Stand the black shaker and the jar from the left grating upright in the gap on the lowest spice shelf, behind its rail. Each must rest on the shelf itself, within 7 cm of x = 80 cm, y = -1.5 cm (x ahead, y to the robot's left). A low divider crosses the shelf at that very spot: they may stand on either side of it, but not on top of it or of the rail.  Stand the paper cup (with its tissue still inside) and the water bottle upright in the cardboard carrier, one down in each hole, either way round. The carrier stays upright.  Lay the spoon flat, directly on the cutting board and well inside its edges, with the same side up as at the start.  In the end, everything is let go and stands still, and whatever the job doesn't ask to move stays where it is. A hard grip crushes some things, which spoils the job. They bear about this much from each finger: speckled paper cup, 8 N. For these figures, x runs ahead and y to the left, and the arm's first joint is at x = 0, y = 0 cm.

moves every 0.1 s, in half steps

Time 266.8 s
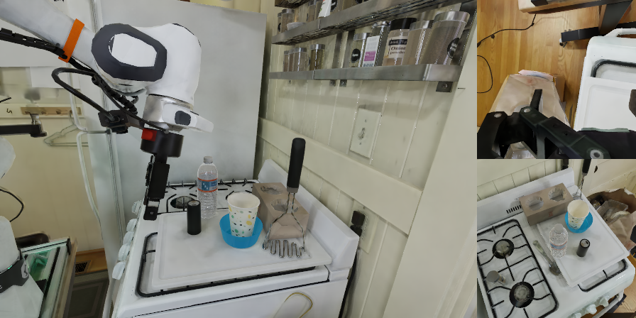C519 R460564346485594471464523591086e361463331

R506502504506484492500
R512502510514470484500
R518504516520456478500
R518504518523450474500
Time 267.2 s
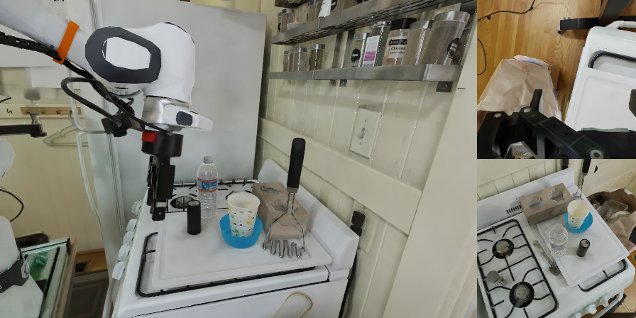C519 R463566348493597475454519587086e358464329

R520502522527448471500
R520504524527446469500
R521506528529446471500
R521508532531446471500
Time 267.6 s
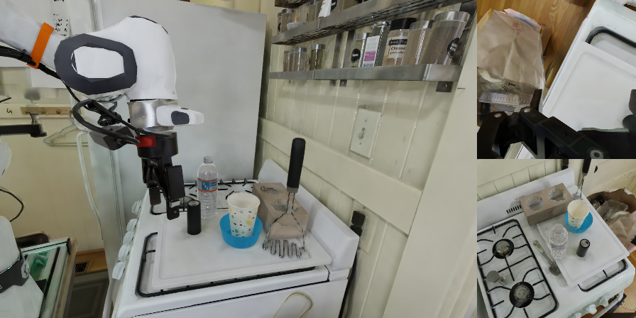C519 R467567352510599489435515575086e351467322

R521512538533446473500
R519514542536448475500
R515516548538450477500
R513516552542450479500
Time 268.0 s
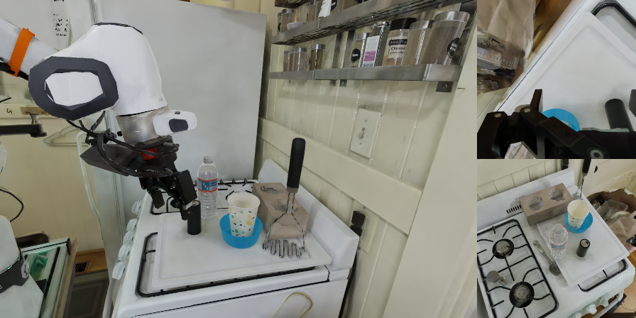C519 R471570357521597509420512559086e349470313

R511518558546452481500
R509518562548452483500
R507522564548454485500
R505524566550454485500
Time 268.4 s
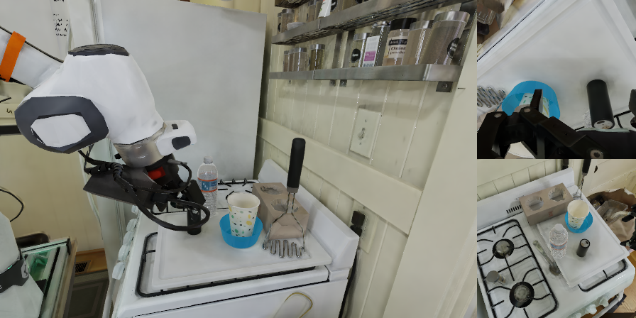C519 R472574364522591535409506541086e355473302

R505528568550456489500
R503532570552458489500
R503540570554458493500
R503546570554460495500
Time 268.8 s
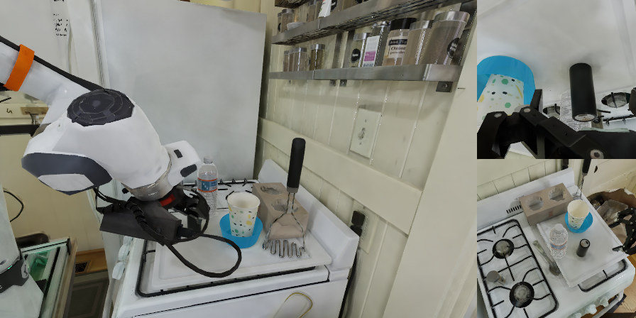C519 R472582372514579559402501521086e368478288

R507544560548466495500
R513538552540474495500
R515518536528484495500
R514502524518492496500
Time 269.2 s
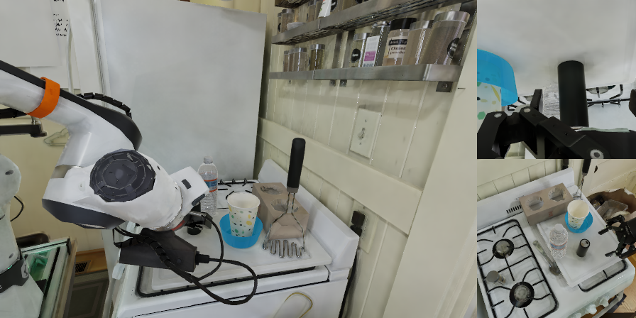C519 R471589379505568573400498509086e382486278

R516492514512496496500
R514488508508498496500
R512490508506500496500
R510490508506500496500
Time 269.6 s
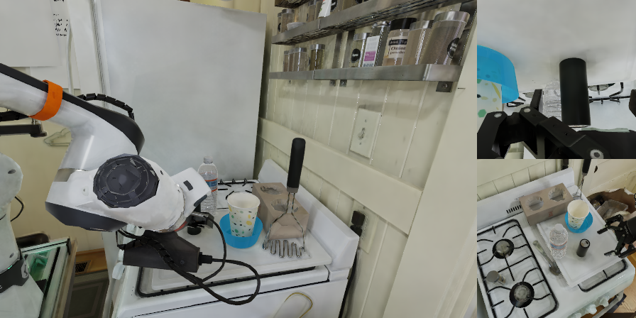C519 R472589379505567574400499508086e383487276

R508492508506500498500
R508494506
R506496504
R504498502
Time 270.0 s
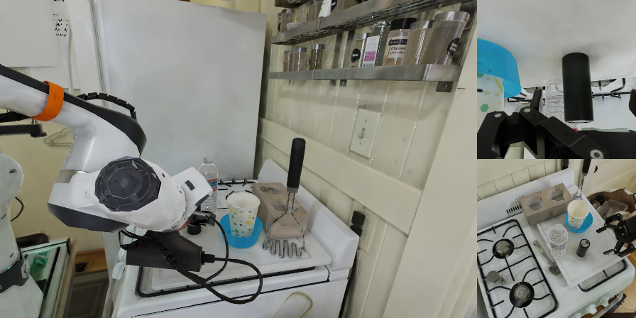C519 R473588380505565576400499508086e384488275

hold
hold
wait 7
R501512526508500500500
R501520554516500498500
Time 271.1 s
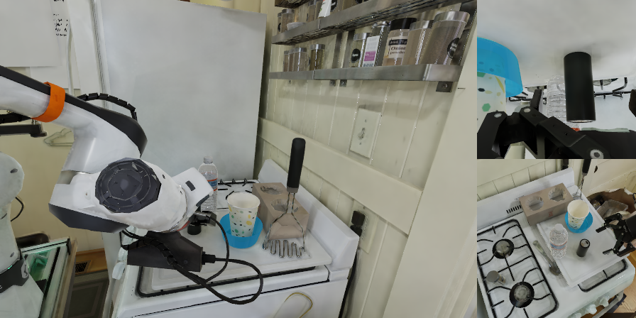C519 R473588381506564576400500508086e386490275

R502526578522498498500
R498522592526498497500
R500514584522498500500
R503506570516500500500
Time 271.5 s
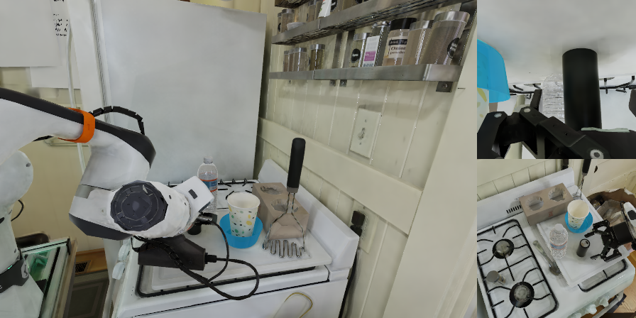C519 R473593391506558581400500507086e397496272

R507498544510500500500
R508494524506500498500
R508492510
R508492504
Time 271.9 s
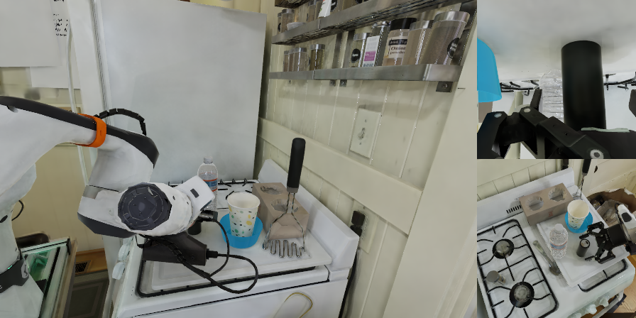C519 R473594397506556583400499507086e403499271

R508494504504502498460
R506494504504500498460
R506494506504500500460
R504494506504500500460
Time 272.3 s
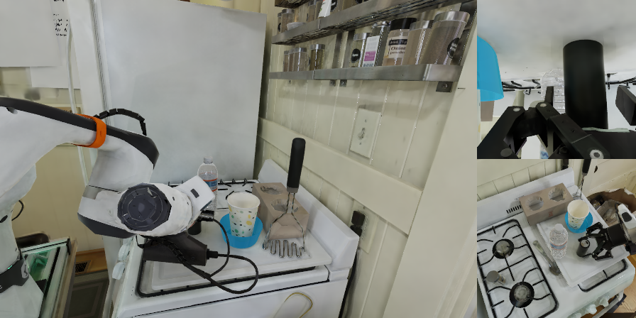C519 R473593397506555583400500508060e403499271

R504496504504500500460
R502496504502500500460
R500498502500500500460
R500498500500500500461
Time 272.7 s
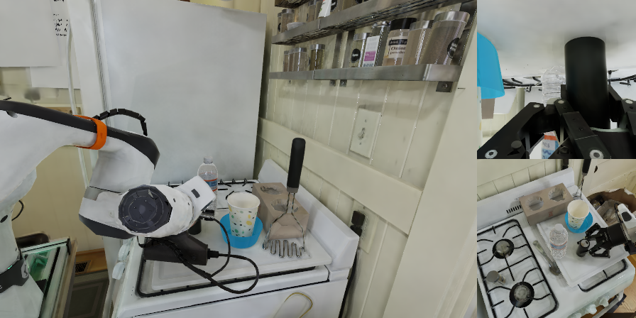C519 R474593397506554584400499508038e403500270

R500490500500500500462
R500480500500500500462
R504440500500502500490
R506400500500506500490
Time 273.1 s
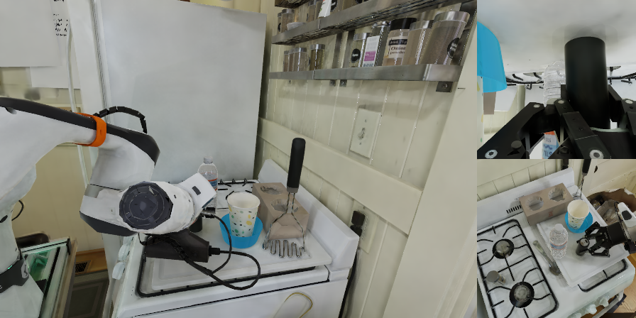C519 R475589398507554584400501508038e402500270

R520360502500514502490
R528340499498518504490
R534336501498522506490
R542340505498522506490
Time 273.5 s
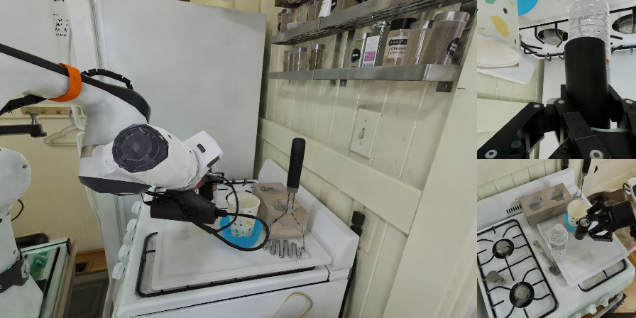C519 R483564400517551584402504518038e393495271

R552346511498524508490
R558352515500526508490
R562358521500530508490
R568362525498532506490
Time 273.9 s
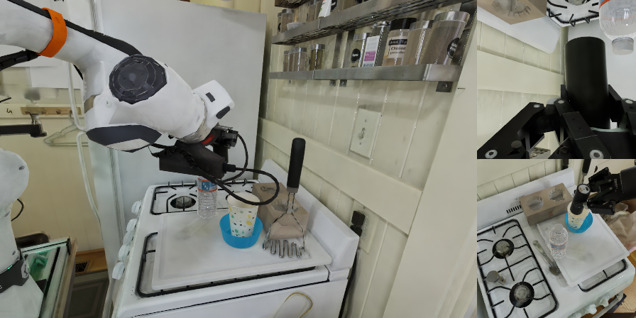C519 R493537403529545584405502531038e388490275

R575366531500538502490
R581370538500542500490
R583374546500546498490
R585376556502548496490
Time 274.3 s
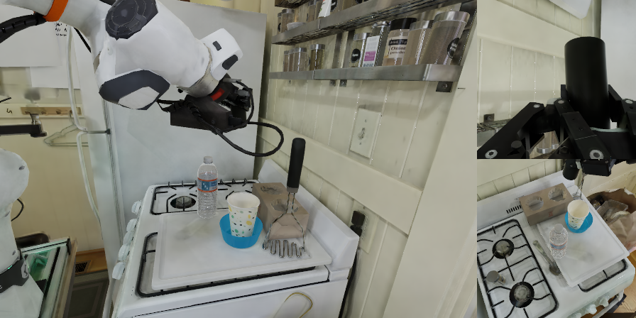C519 R504512406546538580413503549038e388481283

R591378564504552494490
R595382572506554490490
R599386576506556488490
R604392580506558484490
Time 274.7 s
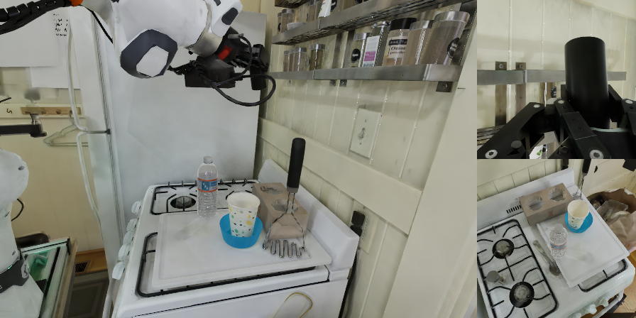C519 R515487413567526569428504569038e387469302

R606408578504558482490
R610428578504556482490
R603466570502546488490
R599496560502536492490
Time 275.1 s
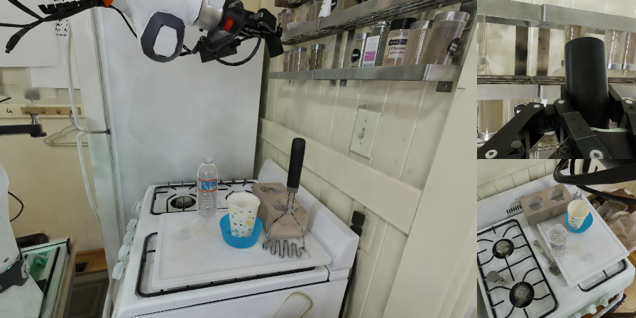C519 R524469422585513552447508585038e384460329

R583522540500524498490
R562530523498514502490
R544534513496508504490
R530534509496504504490
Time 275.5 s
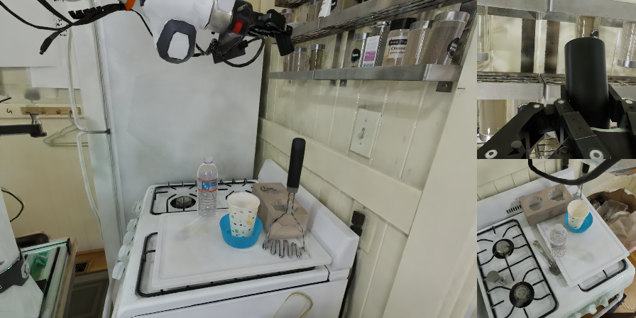C519 R531467424588510545454508588038e387460340

R522536510496502504490
R520542514496502504490
R518538514496502504490
R514528512
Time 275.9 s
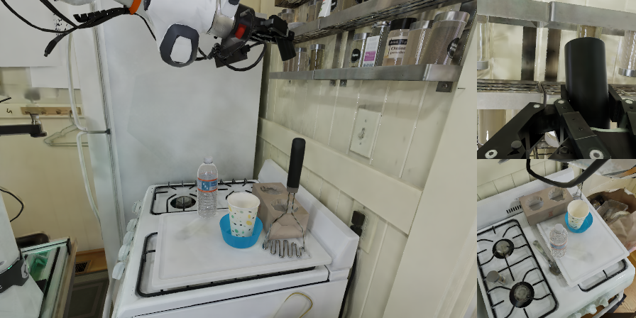C519 R533471425589513545454509588038e388460342

R508512506
hold
R498494498
R496492498
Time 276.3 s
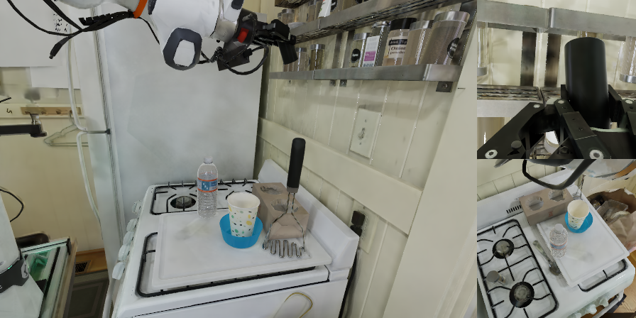C519 R534473426589513544455509589038e390460344

R496496498
R496498498
R496500498
R496500498
R496500498
R496500498
R496500498
R510496498502500490490
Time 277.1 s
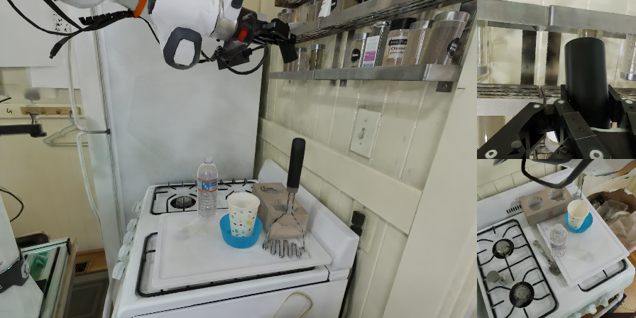C519 R534471426589512544455509589038e390460344

R514496502504498486490
R530500505507498474490
R544508513511500464490
R556510521513500458490
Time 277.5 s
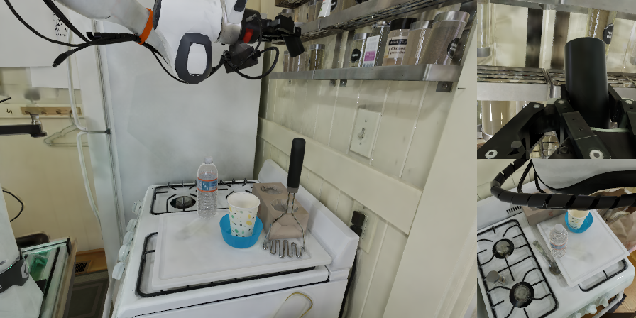C519 R537468424589497545456511589038e395461346

R567520529511498462490
R575520537509498470490
R577516535506500478490
R575512529504500482490
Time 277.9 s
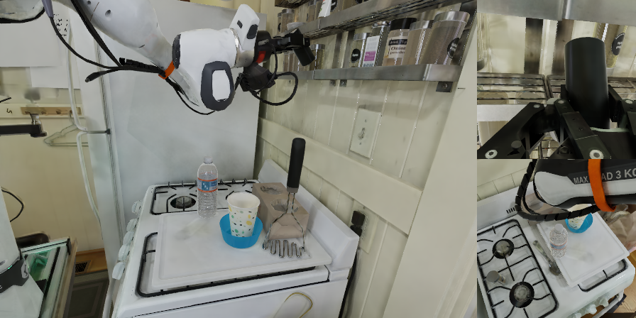C519 R544473427588485545457512589038e405465355

R564512525502500486490
R558514521502500490490
R554514519500500496490
R552514517498500502490
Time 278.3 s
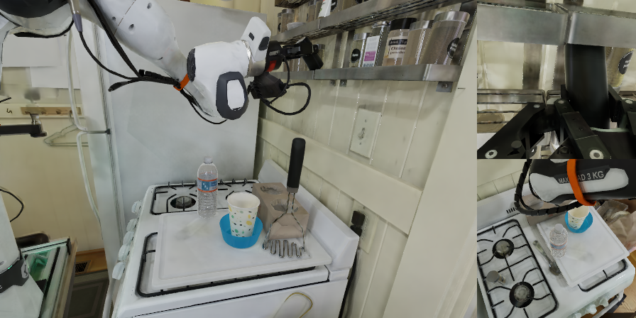C519 R551476430588482544457512590038e412470361

R548508517492500516490
R546506515487500532490
R542500513483500544490
R534496509483500548490
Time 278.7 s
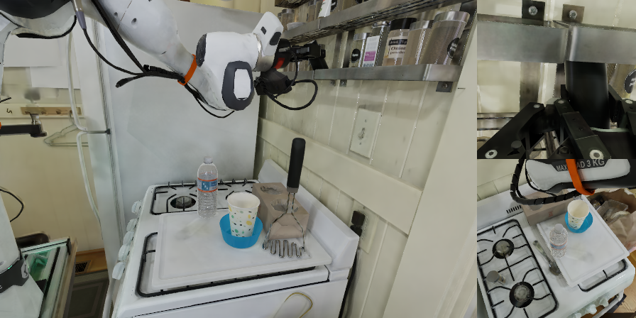C519 R558478432589497545455510589038e413469361

R524498504481500552490
R518500502481500552490
R514504500481500552490
R512504498483502552490
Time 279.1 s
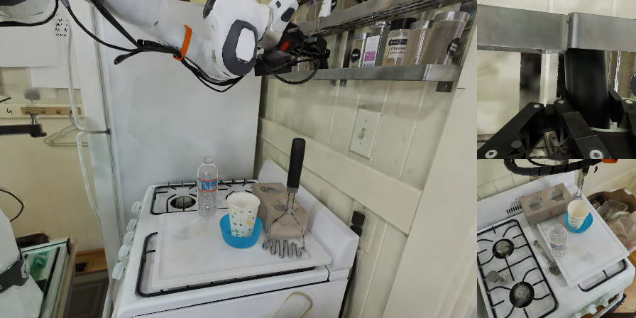C519 R560479433587521545453506588038e409467355

R510508498483500548490
R508512502483500546490
R506518508487498536490
R504520510489496528490
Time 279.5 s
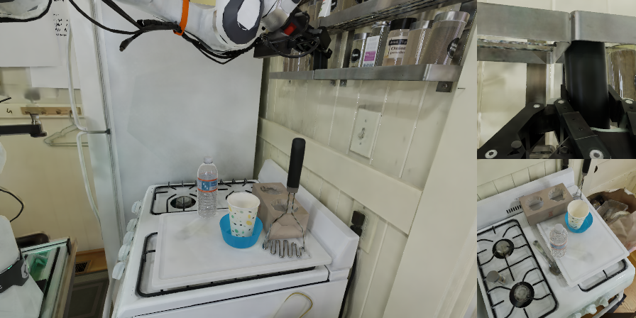C519 R561479432580545541454501589038e409466352

R506518512492496518490
R508518512494496510490
R510514512496496506490
R510514512496496506490
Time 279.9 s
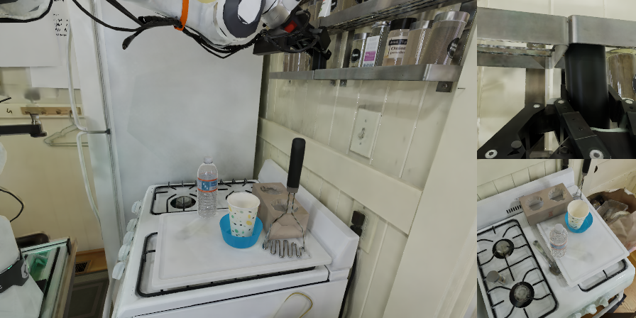C519 R560480432578548540454500589038e409466353

R510512510496496504490
R508510510496496504490
R508506508
R506504506
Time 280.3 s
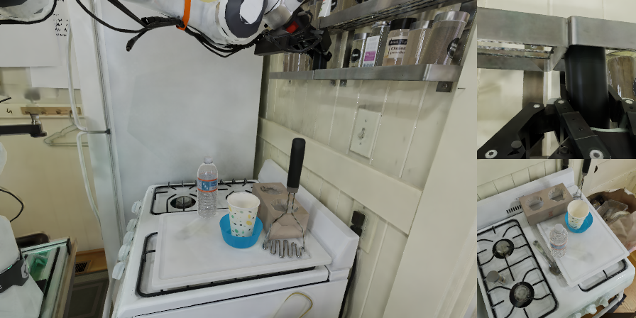C519 R561481433577550540453501588038e410467353

R504504504
R502504502
R500504500
R498504498
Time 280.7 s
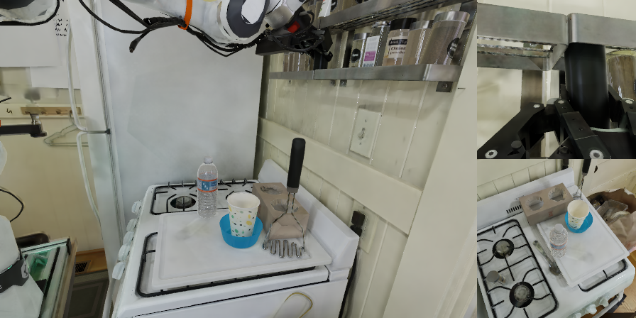C519 R562481433576550541453501588038e411467354

R498504498
R498504498
R498504498
R498504498
R498504498
R498504498
R496504498500500502514
R494504496500500502512
R492504496500500502512
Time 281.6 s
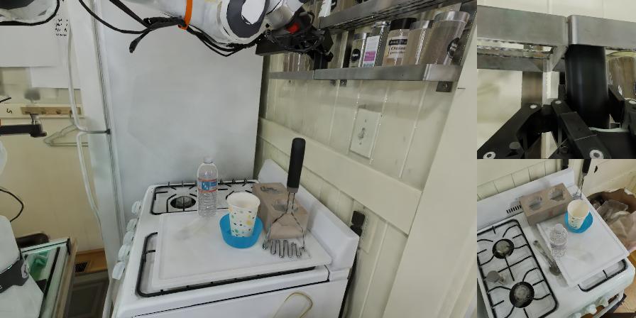C519 R562482433576551540453501588046e411467354

R490502494500500500507
R468498485
R445496473
R401498454502496496500
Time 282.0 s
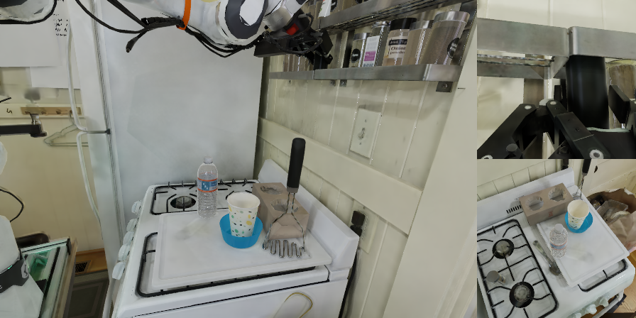C519 R560483432575552540453501588050e408466352

R363498439504496494500
R333526449506492492536
R317556466506490490536
R316590490506486490534
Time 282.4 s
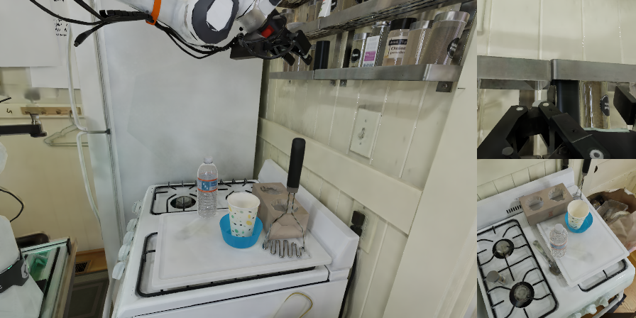C519 R542487428574550545449500586065e394461345

R322610505506486490525
R334620517506486490516
R346622523508486490507
R357620529508486490500
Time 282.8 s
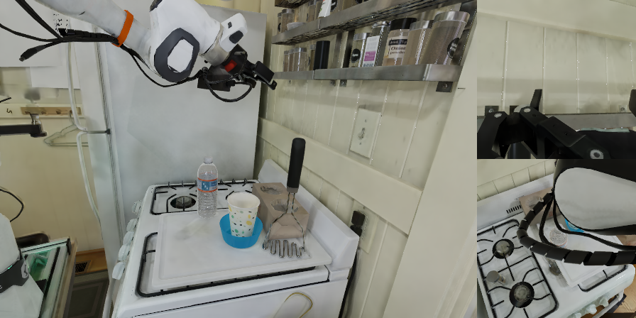C519 R519506434572547551442501581086e384460340

R365618533508486492500
R375618534506486494500
R381616536506486494500
R387616542506486496500
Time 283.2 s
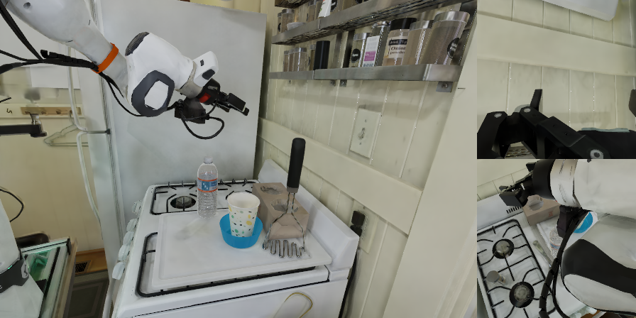C519 R501526441568547557435502576086e384460340

R393620548506486498500
R399624556506486500500
R401626562506484502500
R403628568504482504500
